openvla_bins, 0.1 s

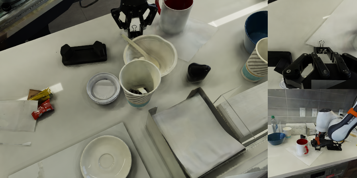R 3 -180 677, 2 61 79, 99 -15 9, 32. Camera 543, 1 -46 -89

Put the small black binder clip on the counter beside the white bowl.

128 128 128 128 128 128 0
